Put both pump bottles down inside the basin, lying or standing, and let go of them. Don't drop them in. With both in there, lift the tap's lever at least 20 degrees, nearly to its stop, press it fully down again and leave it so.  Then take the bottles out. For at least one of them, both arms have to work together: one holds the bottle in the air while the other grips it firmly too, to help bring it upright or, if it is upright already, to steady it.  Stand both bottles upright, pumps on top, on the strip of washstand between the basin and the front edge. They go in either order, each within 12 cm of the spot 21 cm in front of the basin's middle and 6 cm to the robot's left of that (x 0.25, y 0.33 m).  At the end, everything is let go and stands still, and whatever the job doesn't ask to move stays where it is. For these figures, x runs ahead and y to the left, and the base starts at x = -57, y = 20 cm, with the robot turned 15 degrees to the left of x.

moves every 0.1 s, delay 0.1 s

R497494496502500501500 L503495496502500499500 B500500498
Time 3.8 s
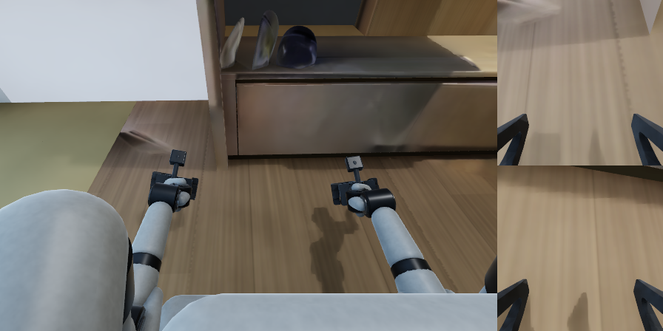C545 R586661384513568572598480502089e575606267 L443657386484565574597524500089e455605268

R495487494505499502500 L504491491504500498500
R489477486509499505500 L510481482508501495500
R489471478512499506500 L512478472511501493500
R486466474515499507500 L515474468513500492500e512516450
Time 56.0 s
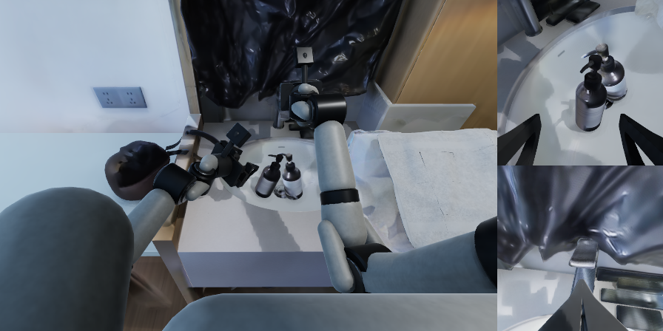C545 R529583410486533593599500515000e546594288 L501617374562547563565513425067e435593263

R499486515
R499490524
R498501523
R495506517
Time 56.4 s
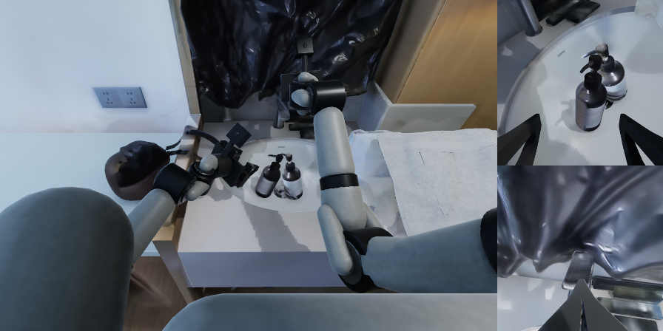C545 R530580416487534593599499514000e545590292 L501617374562547563565513425067e435593263

R495515509
R497521503
R497523500
R498524500
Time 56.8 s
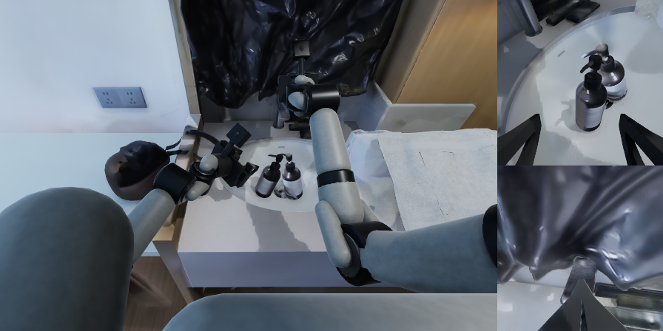C545 R528584419486532594599500515000e545589293 L501617374562547563565513425067e435593263

R498524500
R499523499
R500519499
R500517500
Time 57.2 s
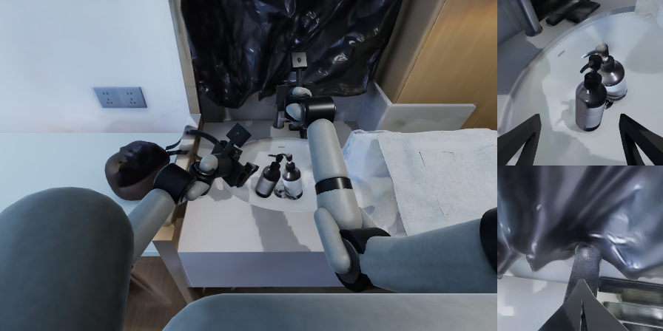C545 R528590419486532594599500515000e545590292 L501617374562547563565513425067e435593263

R500514500
R500512499
R500506497
R500502494
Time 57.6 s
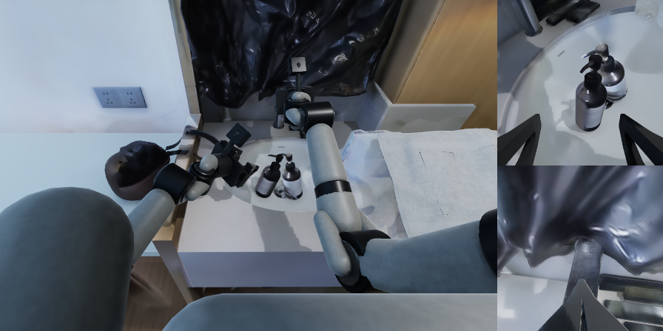C545 R528593420485531594599500515000e545591291 L501617374562547563565513425067e435593263

R500494482
R500487472
R499488466500498501540
R503498464500497501540
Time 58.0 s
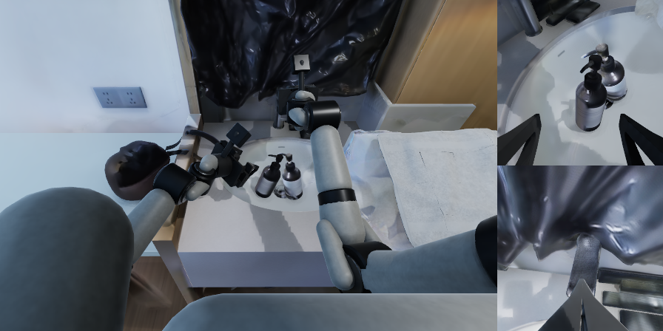C545 R528588412485532594599500516004e546595287 L501617374562547563565513425067e435593263

R504506465499497501540
R502508465500492501540
R501505464502486502540
R504507469501488501535
